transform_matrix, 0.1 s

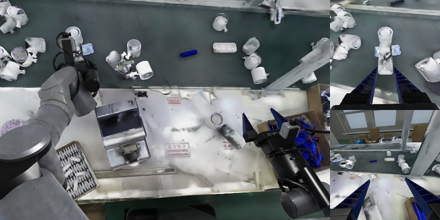R 337 -214 142, 95 15 -29, 16 -99 -1, 103. L 560 389 29, 70 14 -70, 20 -98 -1, 45. Camera 144 212 824, 28 -16 -95, -5 -99 15
right matrix: 0.287 0.156 0.945 0.337 0.035 -0.988 0.152 -0.214 0.957 -0.011 -0.289 0.142; gripper: 0.103
left matrix: 0.688 0.196 0.698 0.560 0.133 -0.981 0.144 0.389 0.713 -0.006 -0.701 0.029; gripper: 0.045

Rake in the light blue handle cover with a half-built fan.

left matrix: 0.696 0.164 0.699 0.549 0.116 -0.986 0.116 0.393 0.709 0.000 -0.705 0.029; gripper: 0.000
